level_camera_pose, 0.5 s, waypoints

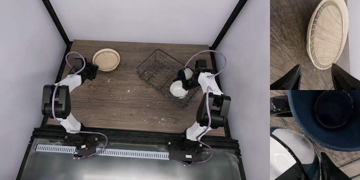R 314 904 488, -15 96 23, 94 7 35, 14. L -264 898 618, 28 68 68, 36 -73 58, 42. Camera 990, 0 89 46, 100 1 0
R579726372485596523594507535014 L434725405528568568536427558042

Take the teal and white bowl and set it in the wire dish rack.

R579730371484596522594508533000 L434729406530568567526427563043
